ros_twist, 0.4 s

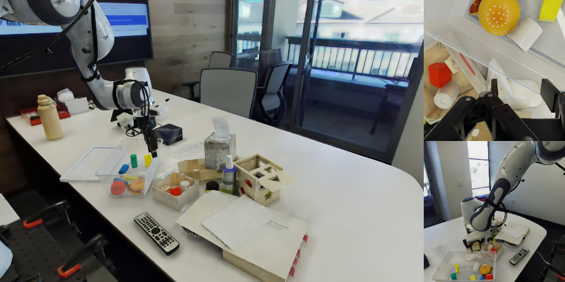R 612 198 143, 3 -7 -100, 41 91 -5, 54. Camera 41 -599 649, 69 58 -43, 64 -77 -1

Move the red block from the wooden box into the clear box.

twist: {linear: {x: -0.010, y: -0.114, z: 0.006}, angular: {x: -0.02, y: -0.04, z: -0.05}}
gripper: {position: 0.053}
